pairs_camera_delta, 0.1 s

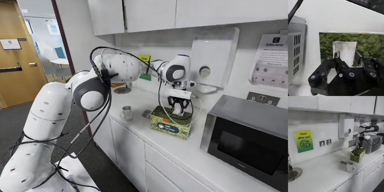R 213 97 785, 3 91 42, -88 -17 44, 47. Camera 587, -3 -91 -42

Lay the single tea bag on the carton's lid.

position x=+20 y=+7 z=+8 rotation rx=+0.0 ry=-0.2 rz=+0.4 grip=-40
